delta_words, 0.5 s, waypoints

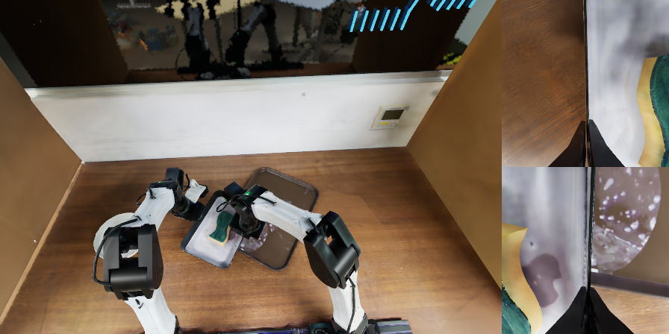R -28 805 374, -12 99 4, 91 12 -41, 3. L -195 798 443, 30 93 20, 89 -20 -40, 3. Camera 889, -1 76 65, 100 1 0

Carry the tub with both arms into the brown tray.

R right 153 up 4 away 75 tipaway 1 cw 4 tipleft 2 close 3 L right 160 down 1 away 92 tipaway 1 cw 4 tipleft 1 close 3
